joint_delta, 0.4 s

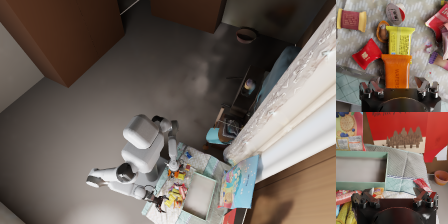R joints -113 72 28 123 11 -14 5, 302 -214 163, 81 10 -57, 13 -99 1, 88. L joints 57 -61 28 -108 -106 18 -83, 199 75 22, 0 0 -100, 23 -97 0, 79. Camera 367 -347 1858, -25 47 -84, 88 47 0

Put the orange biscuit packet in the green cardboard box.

L476508533515490479519501
